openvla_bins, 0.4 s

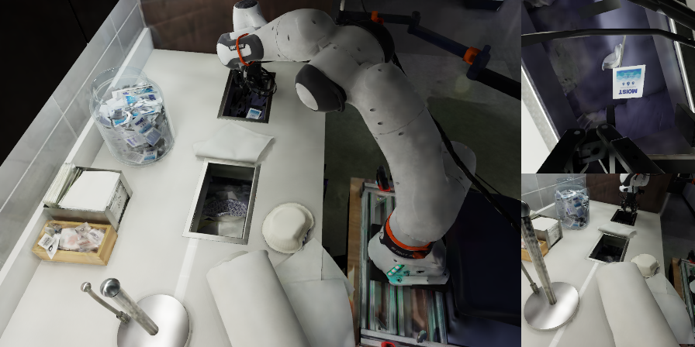R -29 -294 1313, 3 57 82, 90 33 -27, 60. Camera 917, 0 -59 -81

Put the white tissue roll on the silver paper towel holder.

128 129 127 128 128 129 197
